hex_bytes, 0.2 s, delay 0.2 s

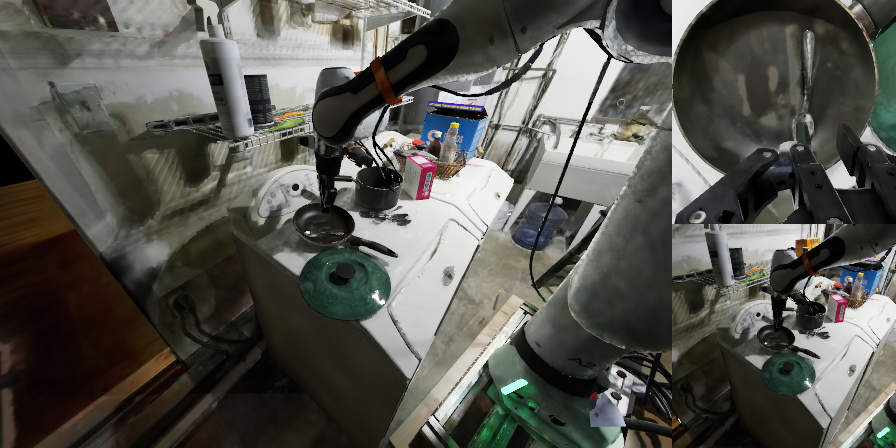R -25 359 587, -7 100 -1, 25 0 -97, 27. Camera 478, 1 58 81, 100 -2 0

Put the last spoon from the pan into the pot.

85D82095082D7CD809B0E
